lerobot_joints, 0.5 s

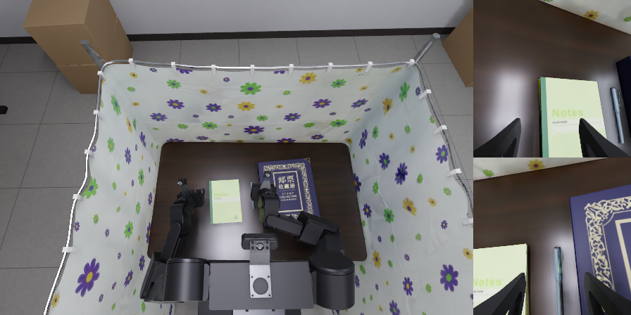R joints -26 16 66 -116 -10 -73 74, 383 -39 156, 67 17 -72, 1 -98 -21, 51. L joints -6 -27 -7 126 41 28 -64, 357 233 159, 67 -27 -69, 0 -93 37, 51. Camera 26 51 1289, 40 1 -92, -1 -100 -1
{"right_j1.pos": -25.9, "right_j2.pos": 16.1, "right_j3.pos": 65.7, "right_j4.pos": -115.6, "right_j5.pos": -9.6, "right_j6.pos": -73.1, "right_j7.pos": 74.3, "right_grip.pos": 51, "left_j1.pos": -5.8, "left_j2.pos": -26.9, "left_j3.pos": -6.7, "left_j4.pos": 125.7, "left_j5.pos": 41.3, "left_j6.pos": 27.9, "left_j7.pos": -63.7, "left_grip.pos": 51}

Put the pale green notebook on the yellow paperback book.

{"done": true}
